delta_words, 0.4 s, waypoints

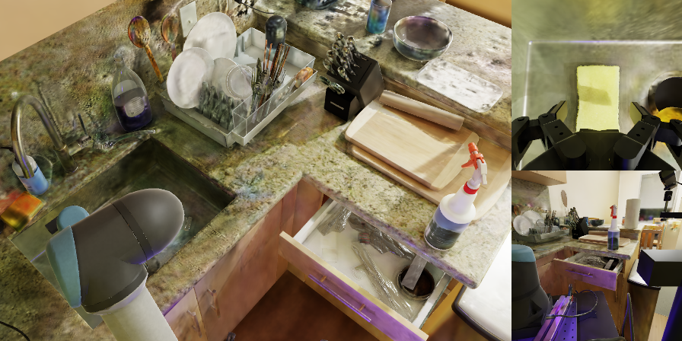R -517 1197 643, -26 94 23, 66 0 75, 85. Camera 1247, 0 78 62, 100 0 0

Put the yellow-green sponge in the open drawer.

R left 7 down 32 away 6 tipaway 0 open 1
